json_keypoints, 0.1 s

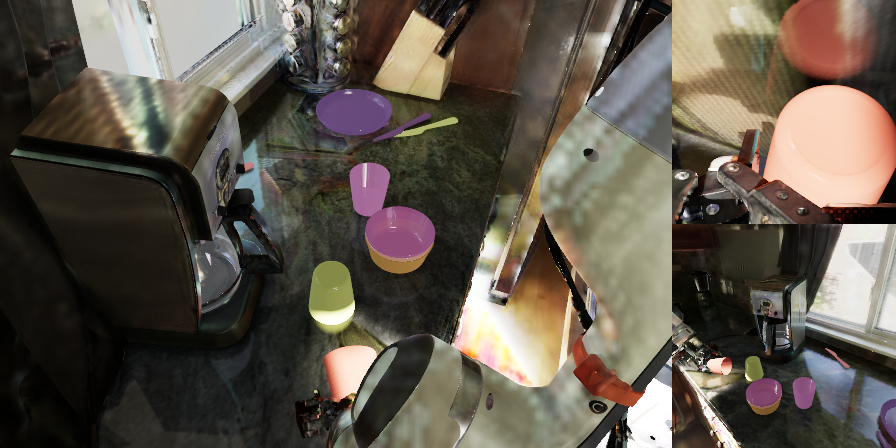R 397 236 24, 35 -59 -72, 86 51 0, 88. Camera 279 547 684, 29 -65 -70, -91 -41 0
{"arm": {"points": [354.7, 307.3, 111.0, 350.5, 208.5, 24.3, 443.2, 263.6, 24.1]}}

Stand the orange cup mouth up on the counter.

{"arm": {"points": [361.3, 280.0, 136.0, 344.5, 201.1, 32.2, 437.6, 255.2, 31.8]}}
